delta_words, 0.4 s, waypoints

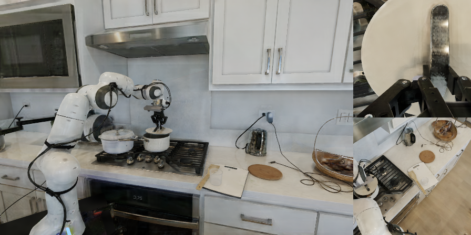R -131 299 1246, 0 100 7, -89 -3 46, 22. Camera 515, 0 18 98, 100 1 0

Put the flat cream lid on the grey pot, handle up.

R left 20 down 2 away 2 tipaway 1 cw 3 tipright 2 close 22
